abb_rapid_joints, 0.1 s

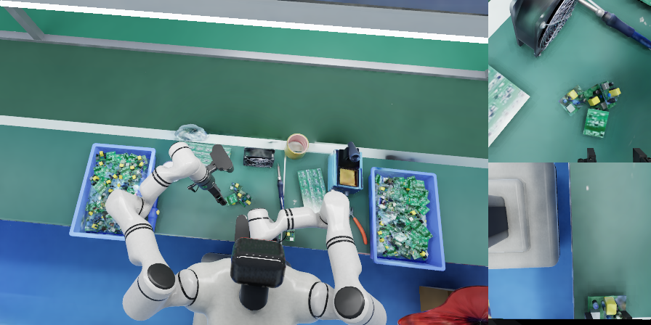R joints 71 114 -141 -99 -116 -109 193, 179 -93 28, 1 -27 -96, 100 0 0, 37. L joints -47 -89 100 92 104 106 -176, 287 131 106, -11 -27 -96, -80 -55 25, 48. Camera 79 38 1166, 31 2 -95, 9 -100 1
T_ROB_R: MoveAbsJ [71.1,114.1,-140.5,-98.6,-116.3,-108.9,192.5], vmax, fine, tool0;
T_ROB_R: g_MoveTo 36.9;
T_ROB_L: MoveAbsJ [-47.3,-89.4,100.3,92.2,104.0,106.4,-176.0], vmax, fine, tool0;
T_ROB_L: g_MoveTo 48.1;

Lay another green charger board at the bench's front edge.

T_ROB_R: MoveAbsJ [71.0,113.8,-141.0,-98.4,-116.4,-108.0,192.5], vmax, fine, tool0;
T_ROB_R: g_MoveTo 0.0;
T_ROB_L: MoveAbsJ [-50.9,-89.9,104.4,89.9,106.1,106.4,-167.0], vmax, fine, tool0;
T_ROB_L: g_MoveTo 48.3;
